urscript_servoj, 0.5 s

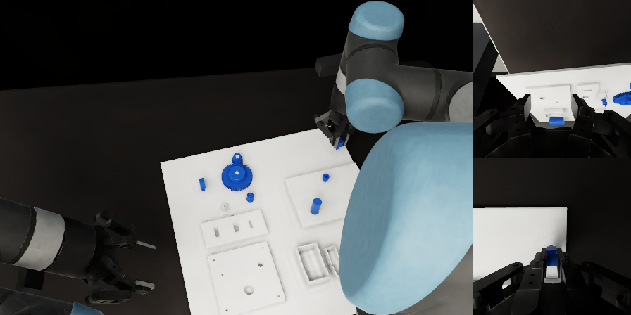R joints -190 -54 89 -125 -90 -23, 684 -229 47, 0 0 -100, 24 -97 0, 12. L joints -194 -81 139 -163 -130 -113, 402 130 98, 5 -67 -74, 100 7 0, 51. Camera 153 -10 755, 57 -1 -82, -2 -100 0
servoj([-3.3114, -0.9477, 1.5528, -2.1763, -1.5704, -0.4068]) # right
rq_move(219) # right
servoj([-3.3817, -1.4169, 2.4305, -2.8466, -2.2616, -1.9698]) # left
rq_move(101) # left

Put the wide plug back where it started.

servoj([-3.3114, -0.9422, 1.5620, -2.1867, -1.5720, -0.4067]) # right
rq_move(254) # right
rq_move(100) # left
